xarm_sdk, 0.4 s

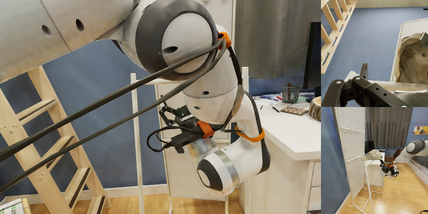R 546 150 240, -1 58 82, 84 -44 32, 88. Camera 112 -359 382, 57 77 -28, 79 -61 -7
arm.set_servo_cartesian([545.8, 149.7, 239.8, 21.6, -28.7, -128.7])
arm.set_gripper_position(850)

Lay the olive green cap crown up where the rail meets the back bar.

arm.set_servo_cartesian([537.6, 143.0, 235.5, 21.2, -26.9, -127.9])
